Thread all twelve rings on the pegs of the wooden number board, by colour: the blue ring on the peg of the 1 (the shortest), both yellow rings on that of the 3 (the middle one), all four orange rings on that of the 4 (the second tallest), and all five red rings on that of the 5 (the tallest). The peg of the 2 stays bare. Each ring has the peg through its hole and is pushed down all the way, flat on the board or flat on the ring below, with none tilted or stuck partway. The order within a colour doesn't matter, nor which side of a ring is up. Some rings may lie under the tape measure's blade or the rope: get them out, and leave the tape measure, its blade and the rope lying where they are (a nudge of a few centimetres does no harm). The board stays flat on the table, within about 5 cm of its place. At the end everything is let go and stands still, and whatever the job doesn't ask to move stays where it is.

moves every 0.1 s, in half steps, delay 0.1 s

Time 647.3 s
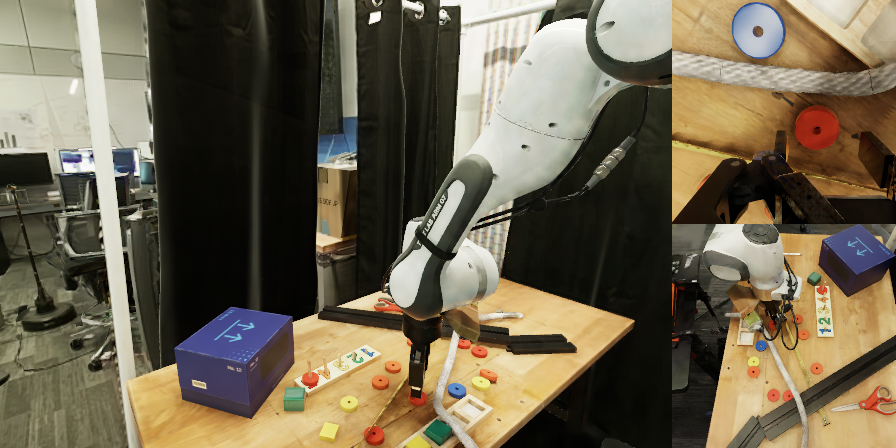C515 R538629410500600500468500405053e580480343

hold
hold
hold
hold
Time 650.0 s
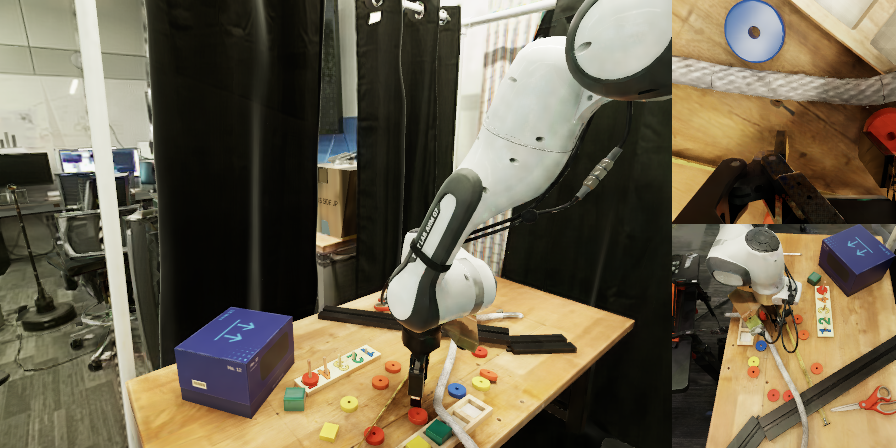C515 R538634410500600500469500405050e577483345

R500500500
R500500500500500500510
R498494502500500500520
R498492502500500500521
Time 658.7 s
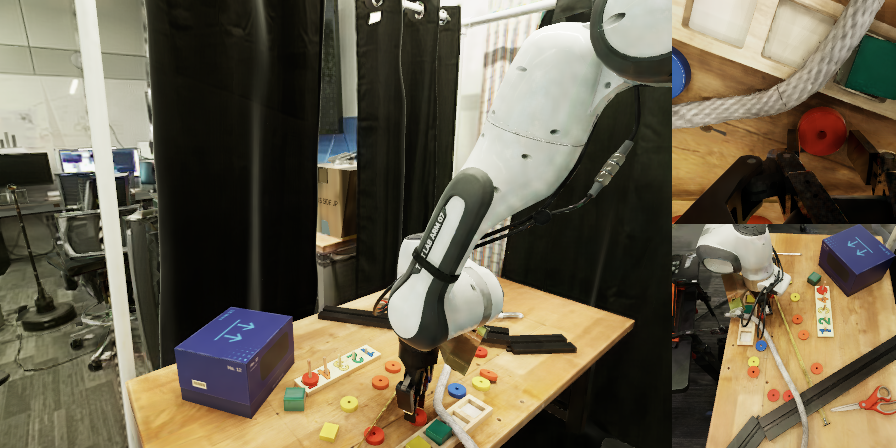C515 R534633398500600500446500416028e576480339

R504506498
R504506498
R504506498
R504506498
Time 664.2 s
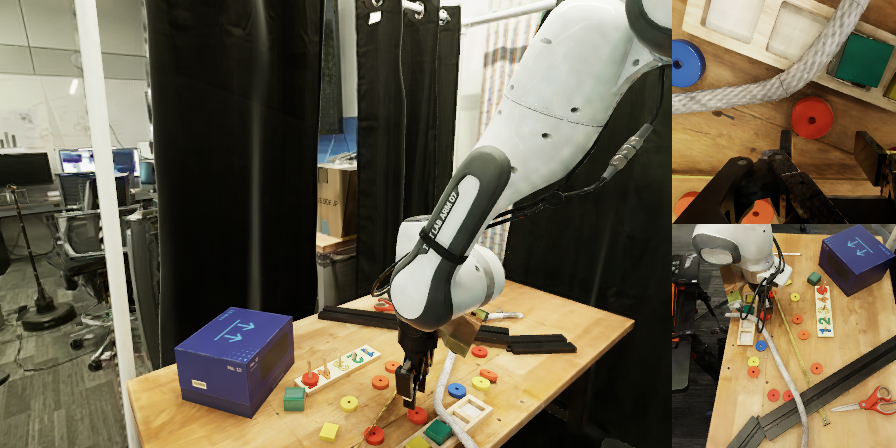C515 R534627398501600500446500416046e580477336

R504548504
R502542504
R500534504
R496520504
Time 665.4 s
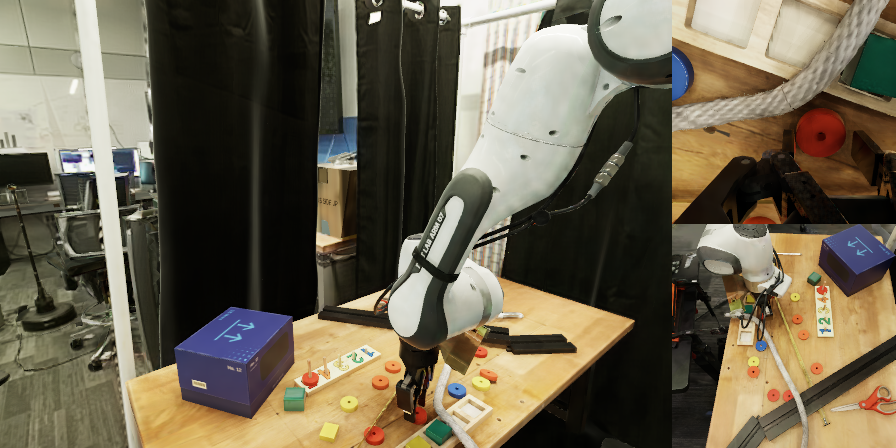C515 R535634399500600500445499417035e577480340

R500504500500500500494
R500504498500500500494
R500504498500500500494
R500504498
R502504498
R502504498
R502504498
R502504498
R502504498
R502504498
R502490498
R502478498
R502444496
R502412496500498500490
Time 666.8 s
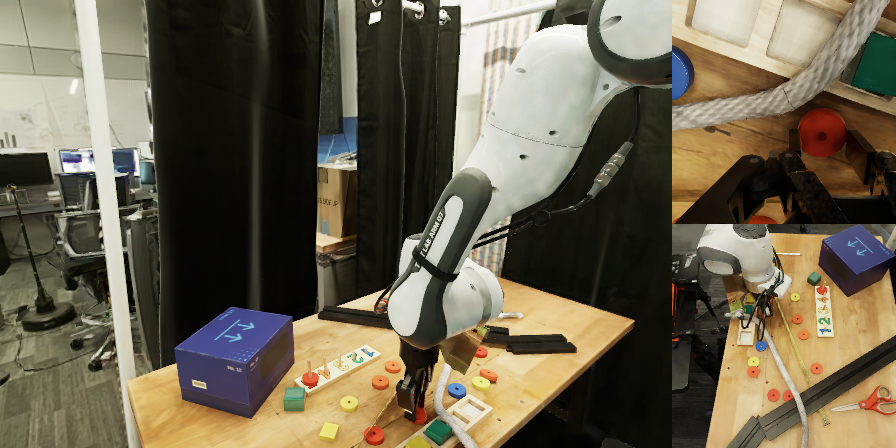C515 R534634399499600500445499417035e577479340

R478394507500490498490
R453388516498484498490
R412406534498476496490
R379430552498468496490
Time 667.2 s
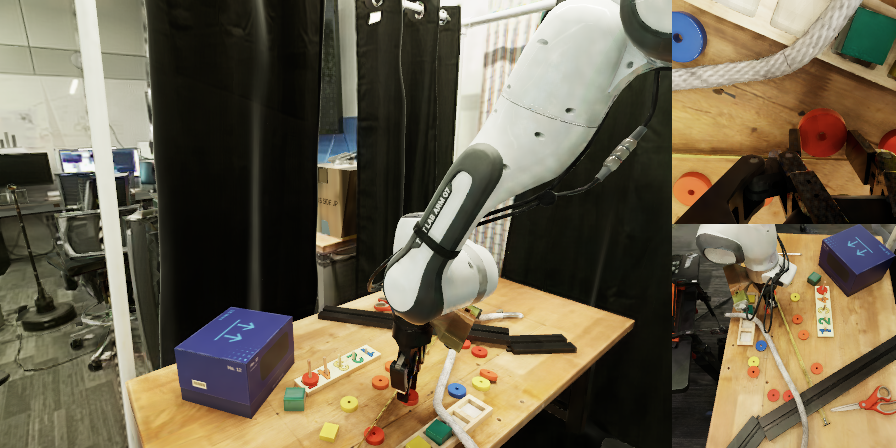C515 R529623401497600500449499414035e580477337

R359452565500460494490
R348470574500456494490
R346482582500454492490
R347488586501454490490
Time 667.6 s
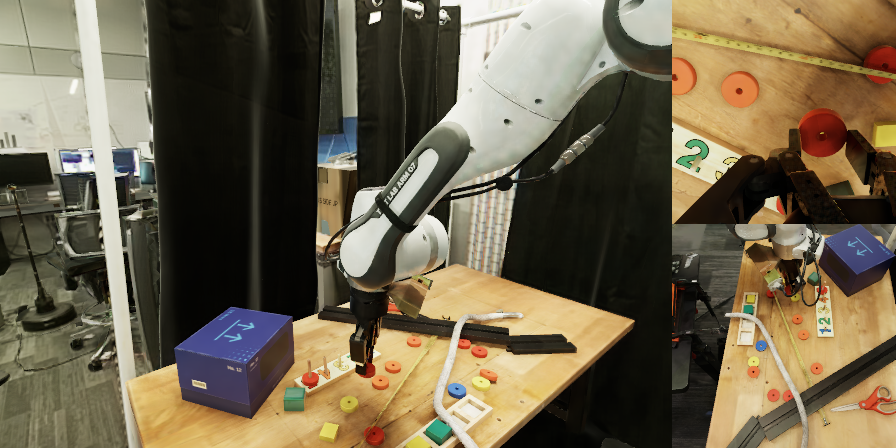C515 R508614409495600500466499406035e575480339

R368496581501458490490
R388502574501462490490
R425510558501470490490
R452514546500478492490
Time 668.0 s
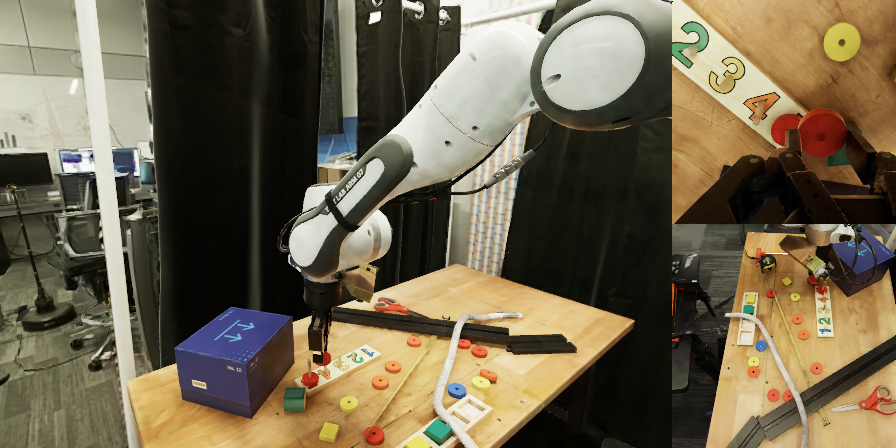C515 R488615417496600499486499401035e565490346

R478510533500486492490
R495504524500492492490
R503496518500496492490
R507490512502498492490
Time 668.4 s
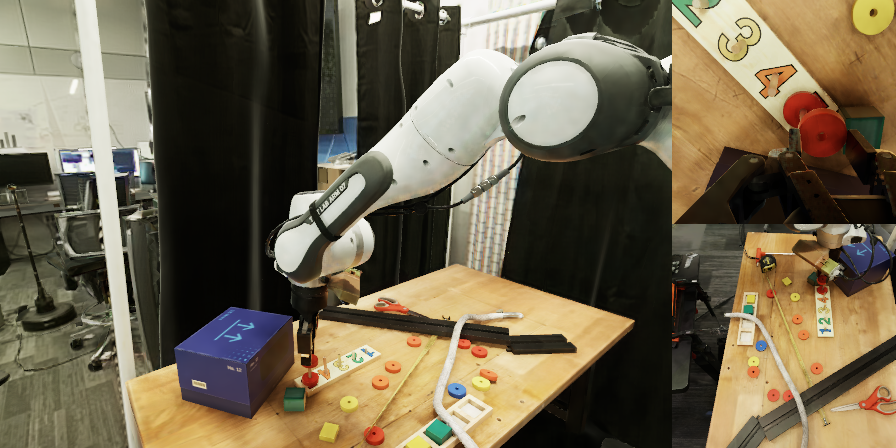C515 R482618421496600499493498400035e561496350

R510490508502498492490
R510490506502498492490
R510490506502498492490
R510490506502498492490
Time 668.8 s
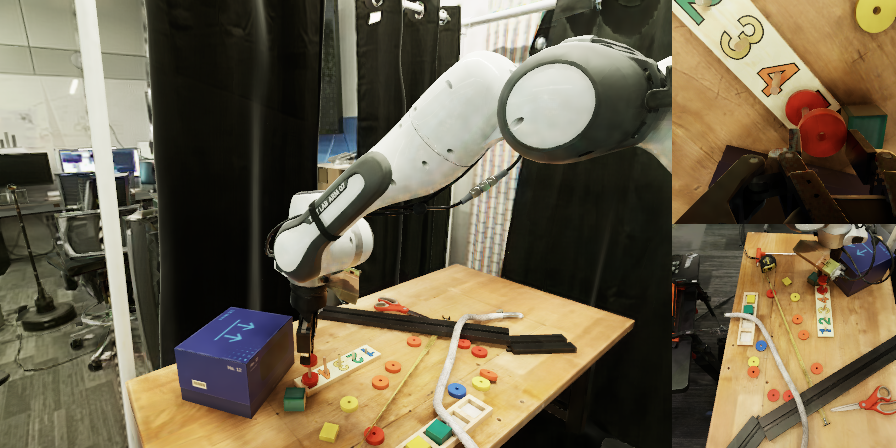C515 R482618422496600499493498400035e561497350

R508490506500498492490
R506490504
R502492504
R500496502
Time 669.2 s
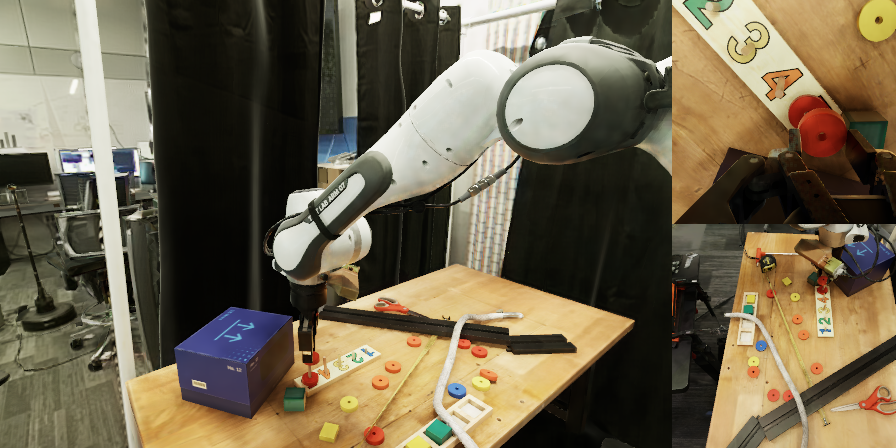C515 R483617422499600499495499400035e561497350

hold
hold
hold
hold
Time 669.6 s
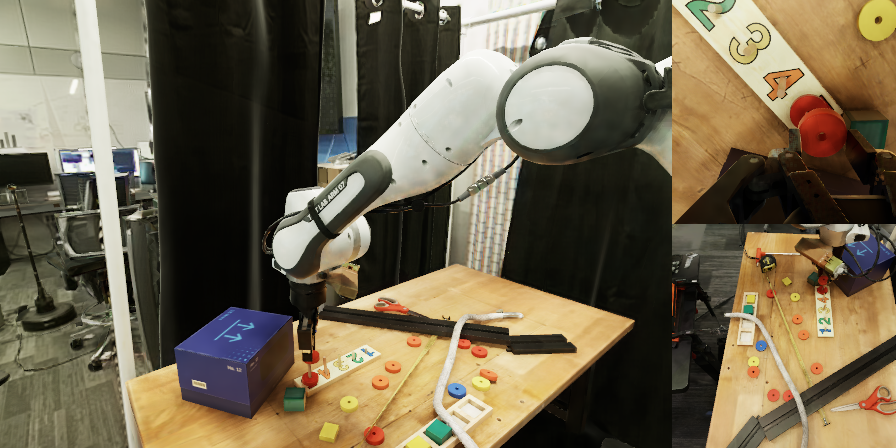C515 R483617423500600499494499400035e561497350

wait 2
R502498498e500496498
R504500496e500494496
R504500494e502494494
R504500494e502494494
R504500494
R504500494
R504500494
R504500494
R504500496
R504498496
R504496498
R502496498
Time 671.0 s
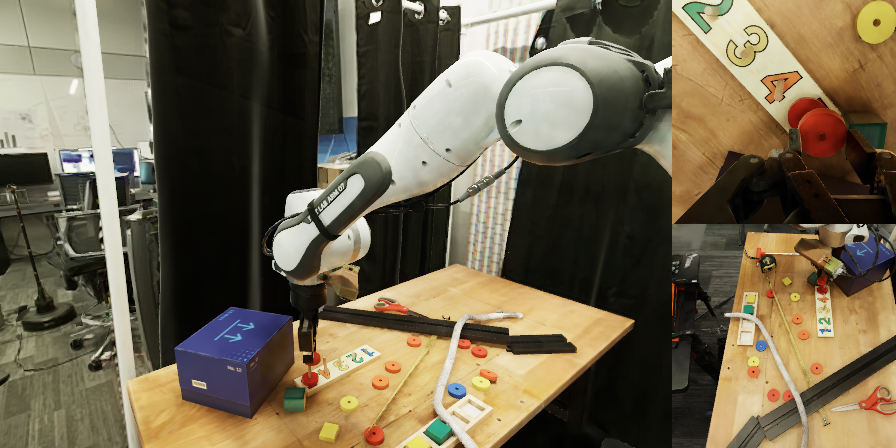C515 R484618422500600499494499400035e561497350

R500494500
R500494498
R500494498
hold
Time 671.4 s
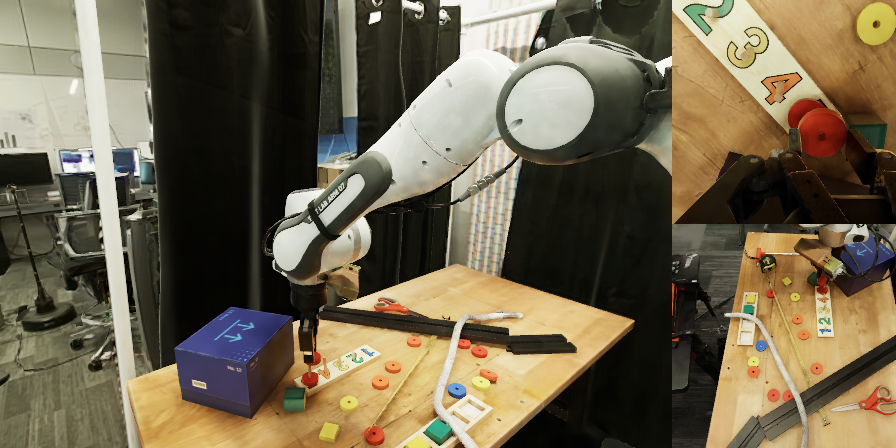C515 R484617422500600499494499400035e561497350

hold
hold
hold
hold
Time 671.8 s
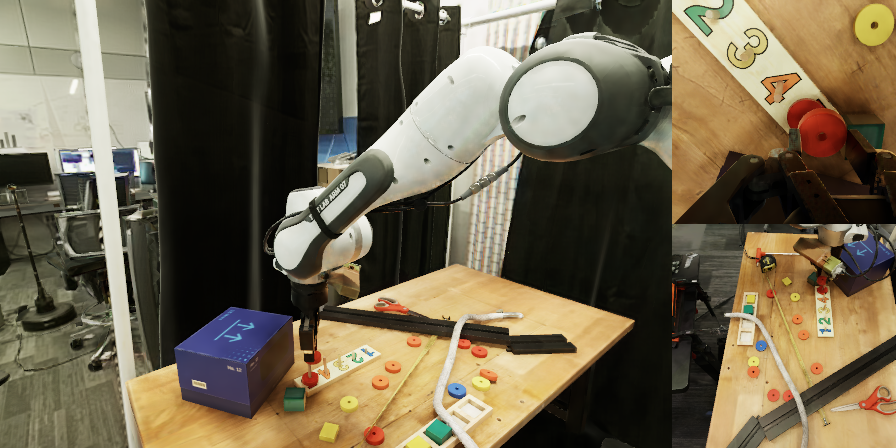C515 R484617422500600499494499400035e561496350

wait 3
R496502500
R496502500
R498504504
R498504506
R496506506
R494506506
R494508508
R494508510
R492510508
R492510508
R492510510
R494512510
R492512510
R488512509
R489512511
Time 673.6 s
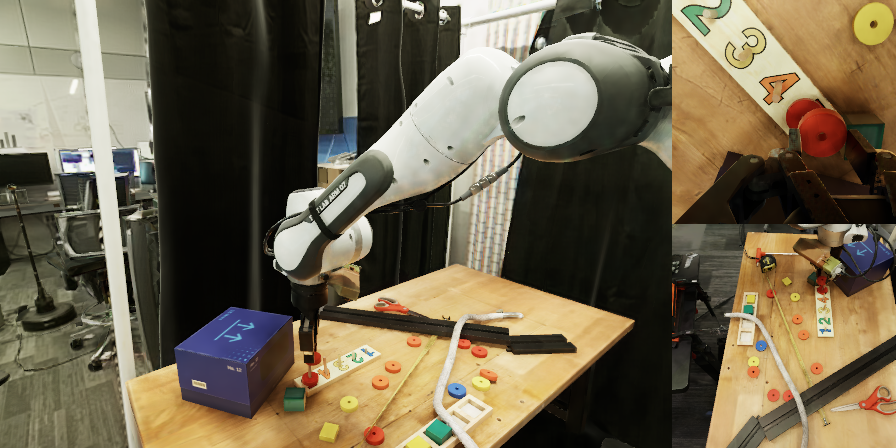C515 R484617422500600499494499400035e561496350

R489510511
R489510511
R488510509
R489510511
R491510514
R489510511
R489510511
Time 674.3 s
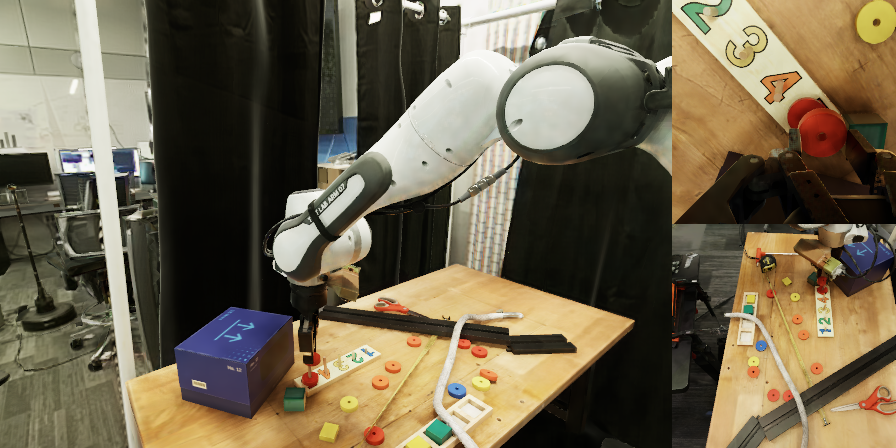C515 R484618422500600499494499400035e561497350

R490510509
R490510509
R490508509
R490508509
R490508509
R492508508
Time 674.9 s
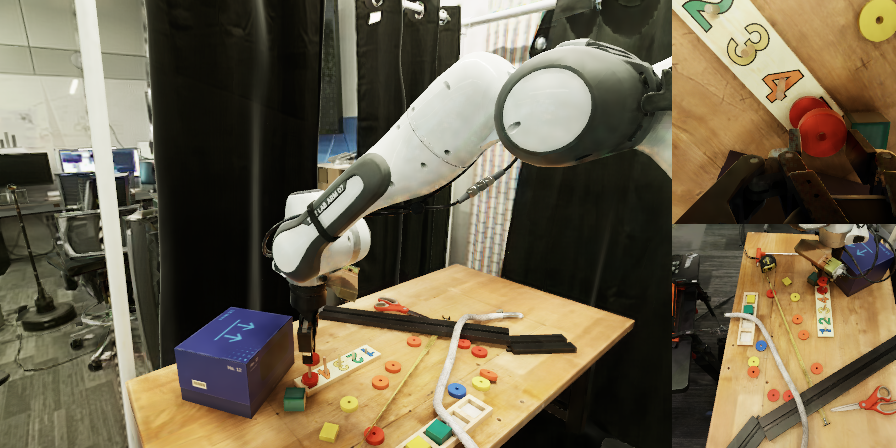C515 R483618423500600499494499400035e560498350

R496508506
R498508502
R502506500
hold
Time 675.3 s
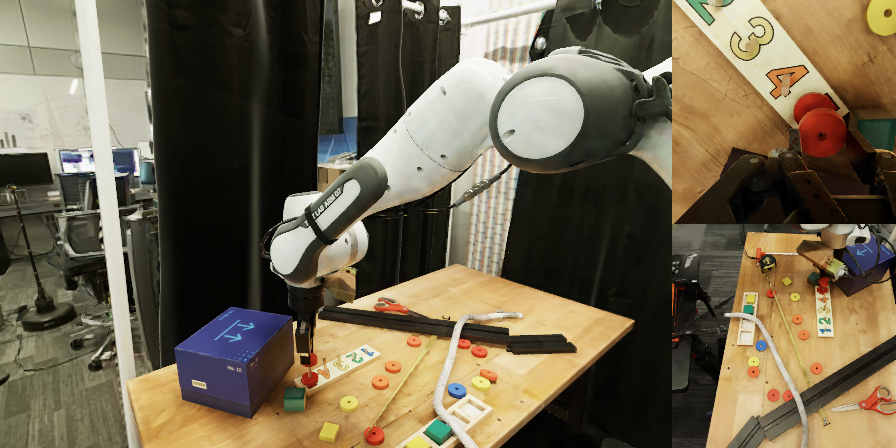C515 R482620423500600500494499400035e560499351

R502494500
R502492498
R504492498
R504494496
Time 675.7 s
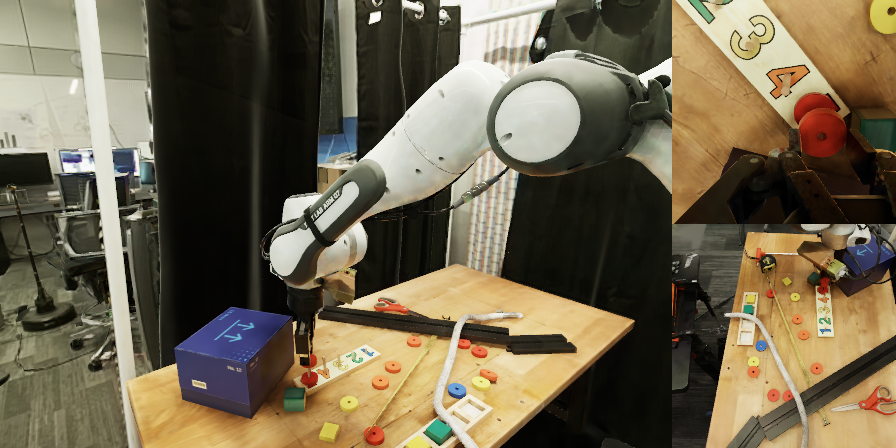C515 R482620424499600500494500400035e559500351

R506494496
R506494496
R504494496
R504494496
R502494496
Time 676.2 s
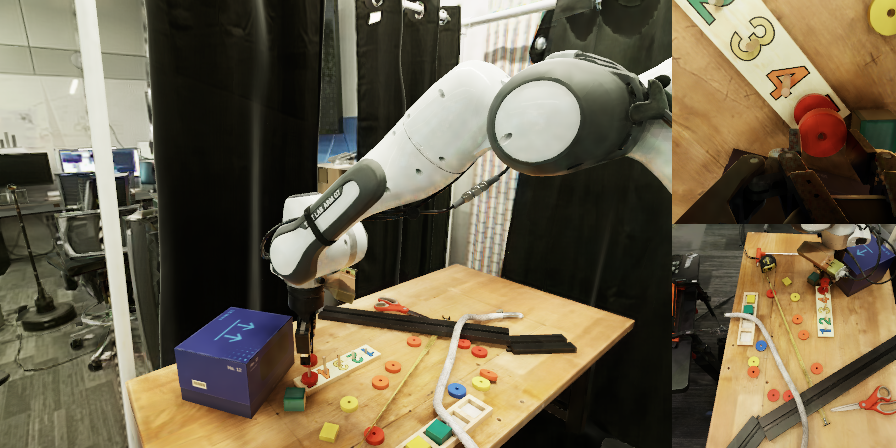C515 R482620424500600499494499400035e560500351

R502496496
R502498496
hold
R502502496
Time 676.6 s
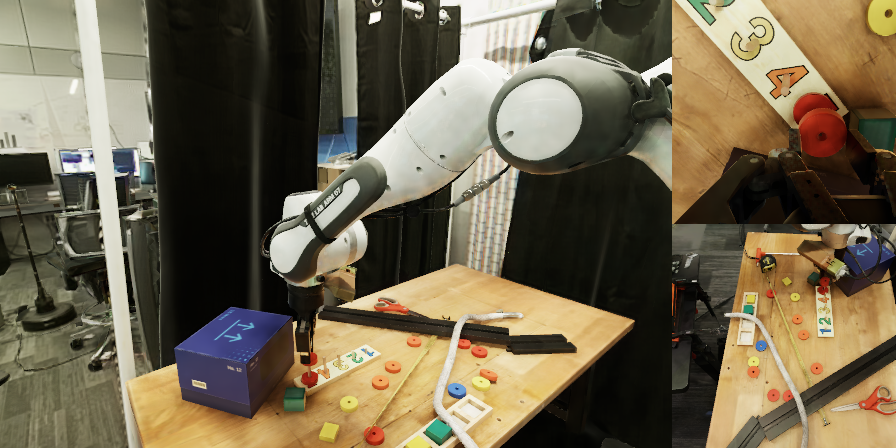C515 R482619424500600499494499400035e560499351

R502502496
R502502496
hold
hold
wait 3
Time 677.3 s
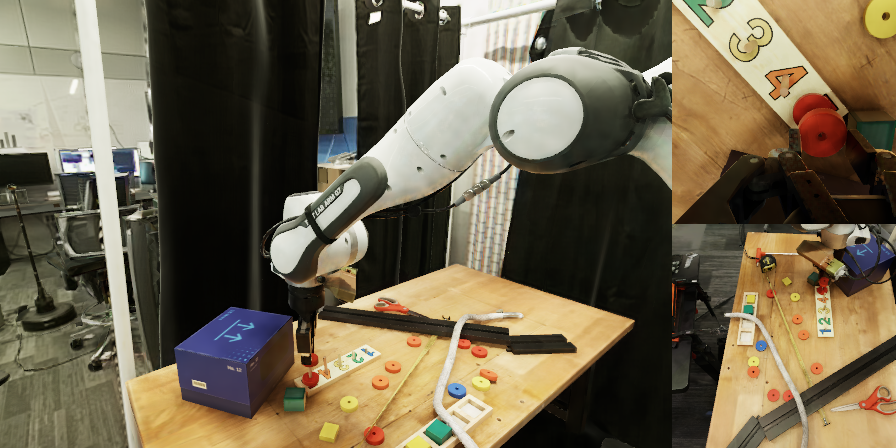C515 R483619423500600499494499400035e560499351

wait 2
R496508506
R492516508
R492526510
R490536509
R490546509
R489552511
R489550511
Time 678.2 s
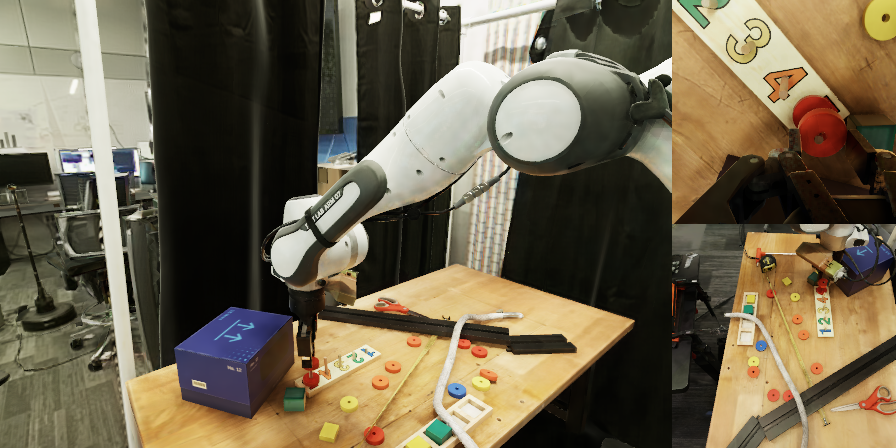C515 R483622423500600498494498400035e559500351

R489546511
R489534511
R489524511
R487518511504500502517
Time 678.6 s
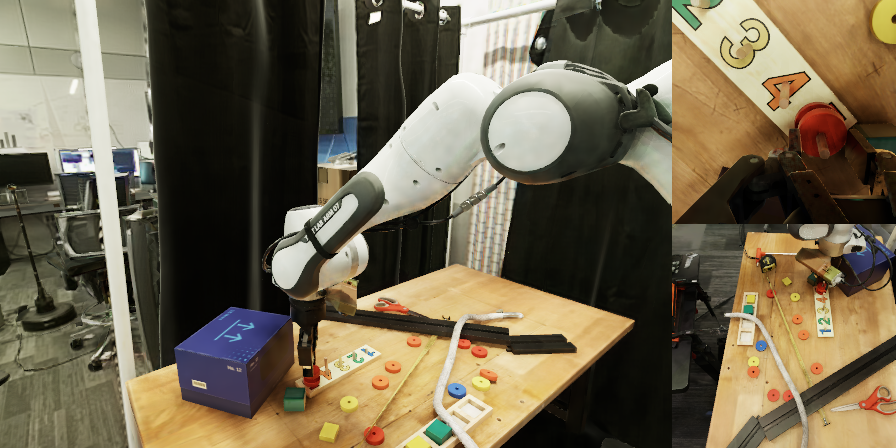C515 R483626422501600498494498400035e558502352

R487514511504500502517
R489514511504500502517
R490514509504500500508
R492514508
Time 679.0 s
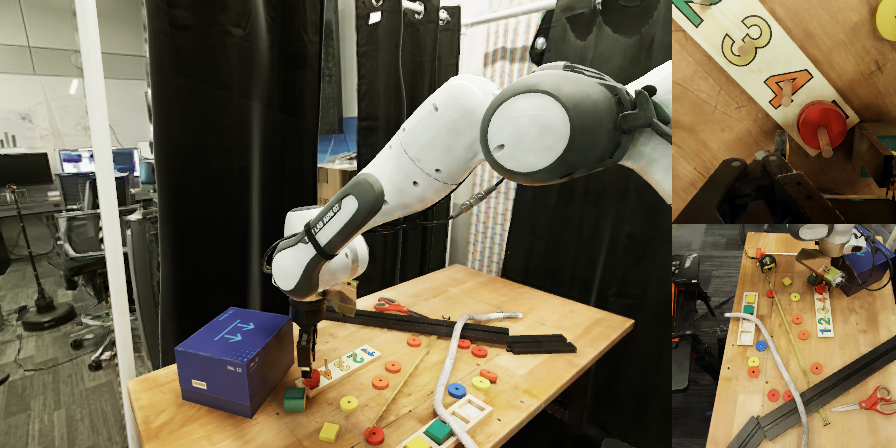C515 R483627423500600499494499400052e558502352

R494512508
R494506506
R494502506
R494498506
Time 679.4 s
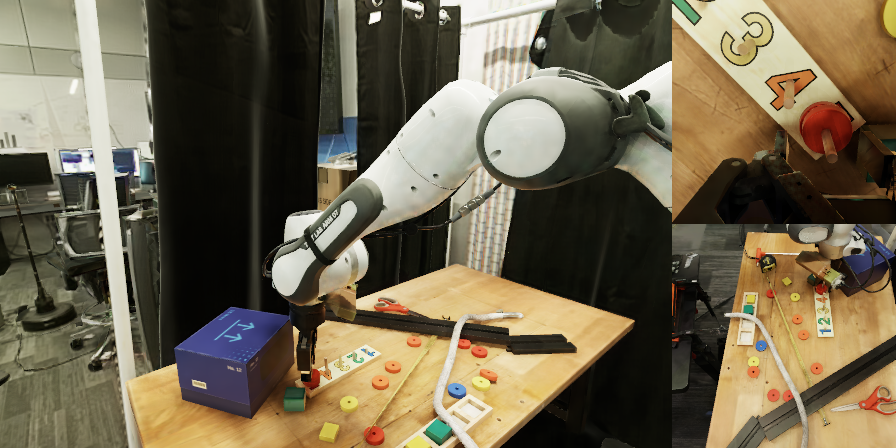C515 R482629423500600499494499400052e558503353

R498498504
R502498504
R506498502
R506496502
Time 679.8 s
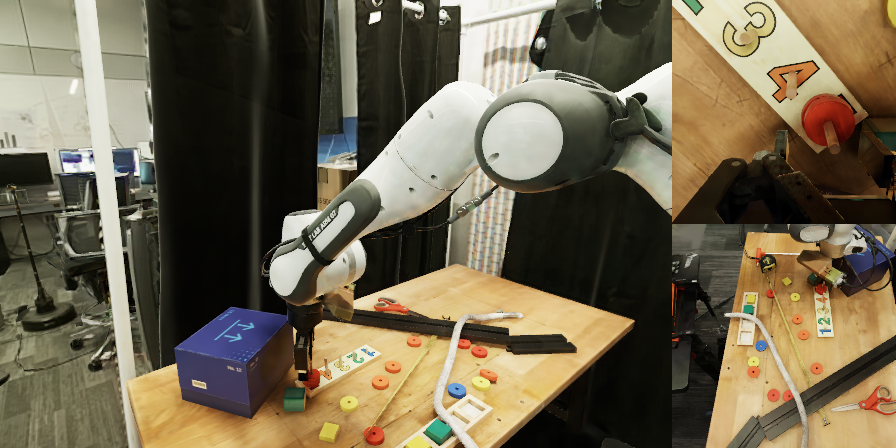C515 R481628424499600500495500400052e557504353

R506482500
R506468498
R508436494
R514408491
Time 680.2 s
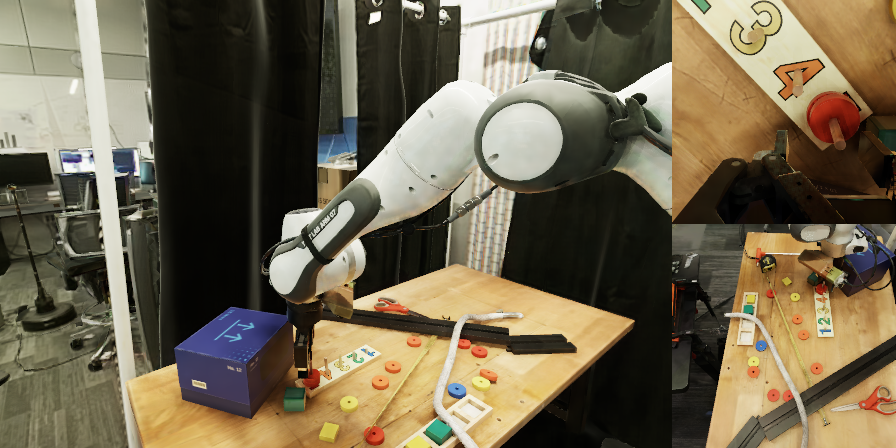C515 R480626425499600501495501400052e558503352

R552408497496504498494
R588418502496508498494
R640452511496522498500
R678480513494532498500
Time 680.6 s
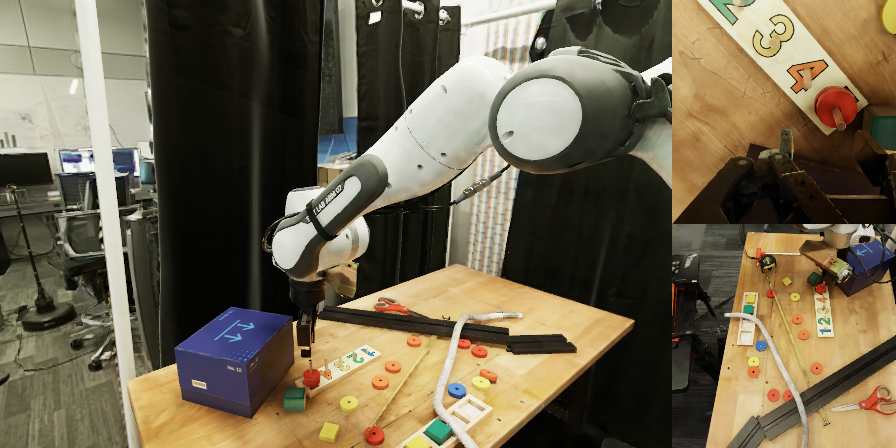C515 R485616428499600502492502400046e561498351

R698498514494548500500
R700504512496560504500
R696504510498572504500
R690502506498578506500
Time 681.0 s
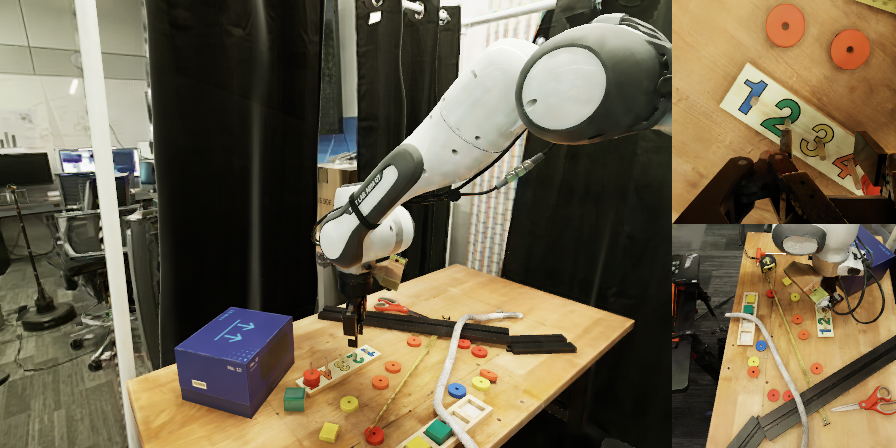C515 R516618437503600501465502406046e570491351

R684500505500584506500
R680500505500588506500
R678502507500588506500
R676502509500588508500
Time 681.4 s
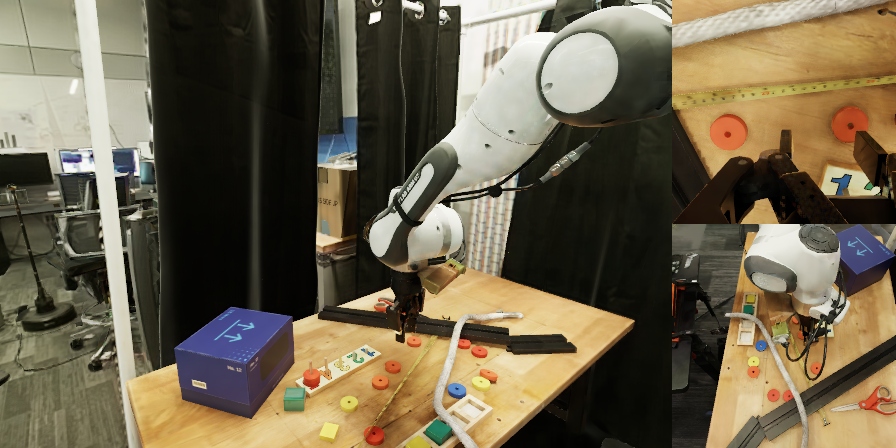C515 R545620443503600500429503430046e578487352

R674504511500584508500
R672506513500580508500
R646514509500570506500
R620522506502560506500
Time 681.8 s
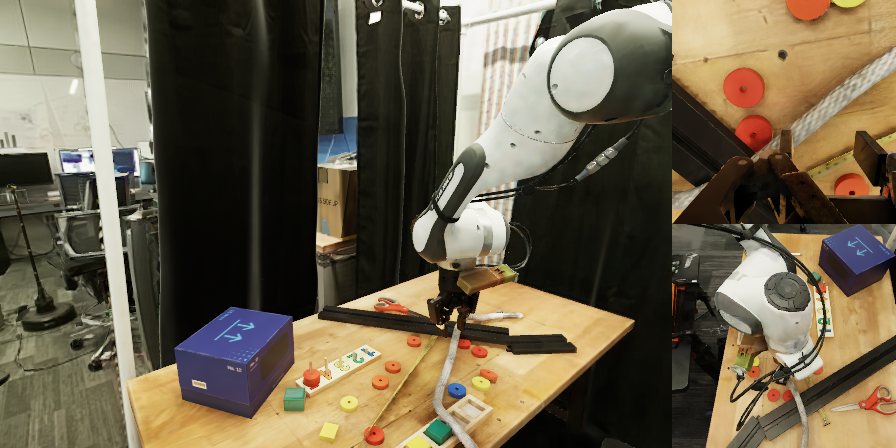C515 R570622448503600500408502460046e583486354

R574530500502546506500
R540536494502532506500
R514536491500520504500
R502530490500512504500
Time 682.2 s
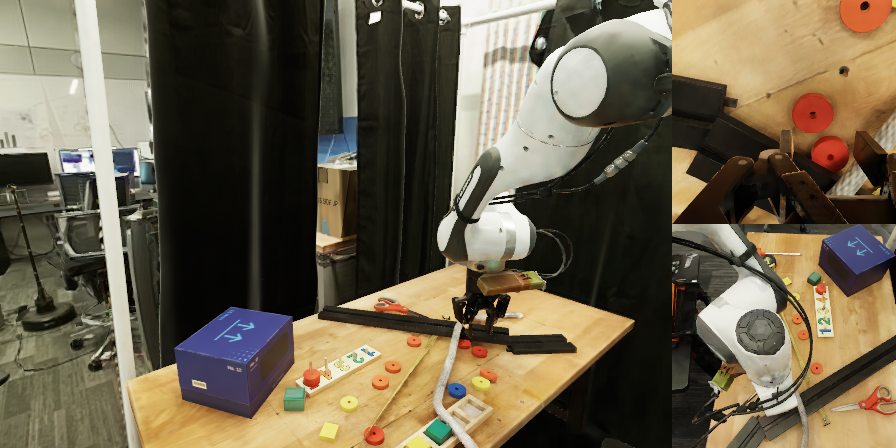C515 R583625450502600500402501481046e586487357

R497520490500508504500
R494512492500506504500
R492506492500504504500
R492504494
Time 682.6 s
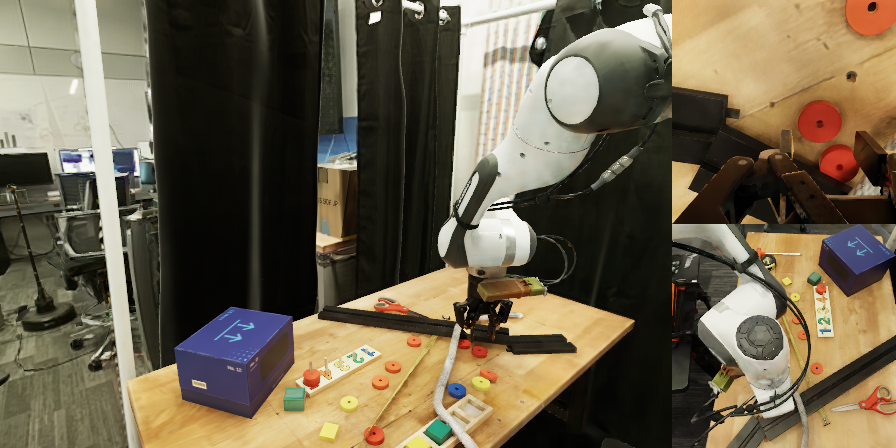C515 R584627449502600500401502484046e585488358

R492504494
R492504494
R492504494
R496504494
R500502494
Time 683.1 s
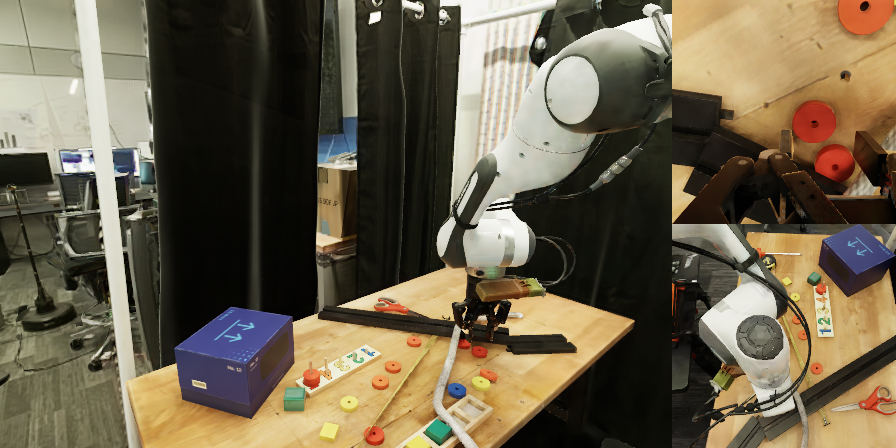C515 R583627449501600500401501485046e585488358

R504502494
R502500496
hold
R498496498
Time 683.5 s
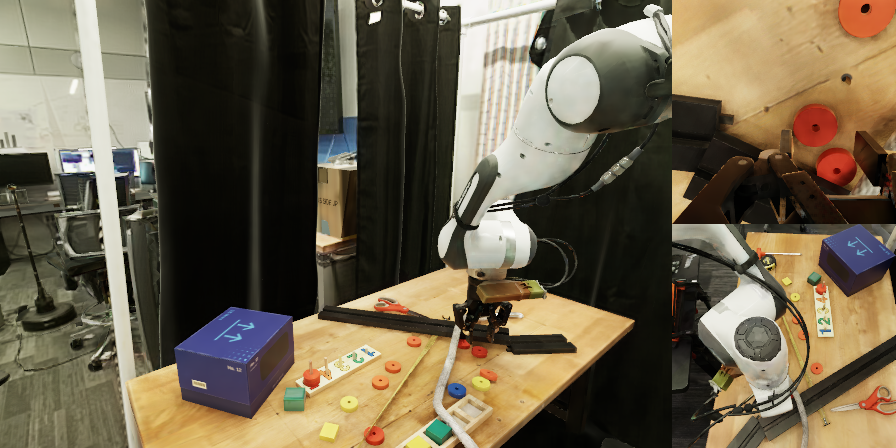C515 R583628449500600500401500485046e585488358

R498496498
R500496498
R500496498
R500496498
R500496498
R500496498
R500496498
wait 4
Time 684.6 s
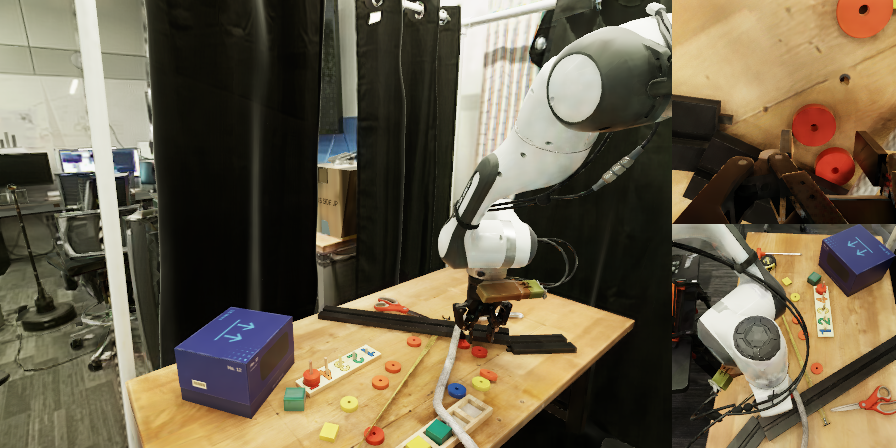C515 R583628449500600500401500485046e586488358

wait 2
R502512502
R504522506
R504532506
R504540508
R504542508
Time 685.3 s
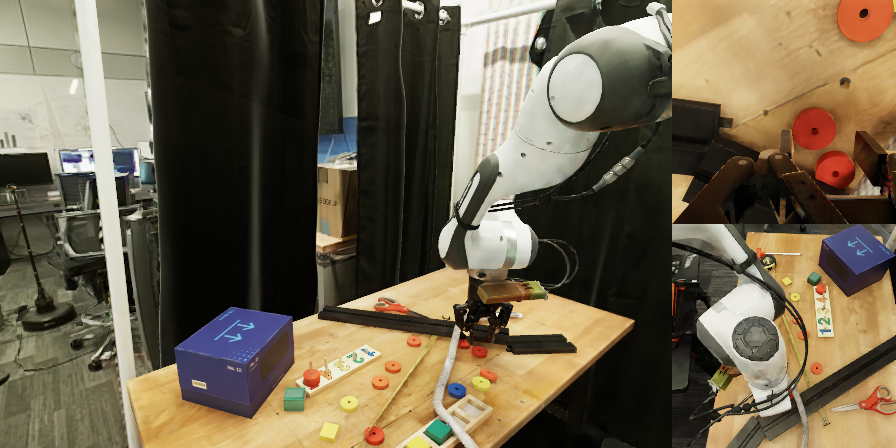C515 R583629448500600500401500485046e586488358

R503540510
R501532510
R501524512
R499518514
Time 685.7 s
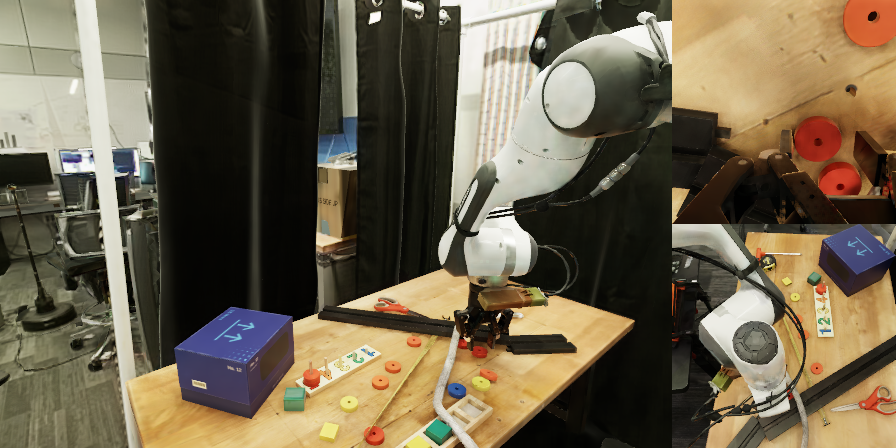C515 R583632447500600499401500485046e585489360

R499516514
R499516514
R501514514
R501512512500500500482
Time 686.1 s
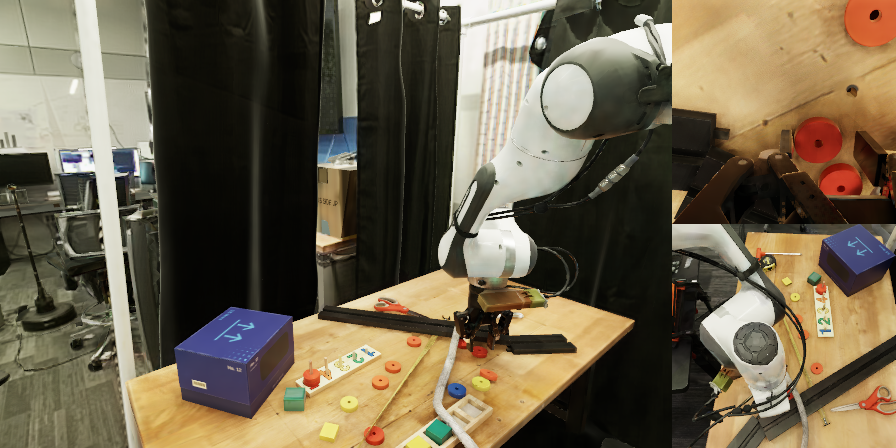C515 R583633448500600500401500485046e585490360

R499508510500500500482
R500504506500500500485
R498504502500500500494
R500504498500500500494
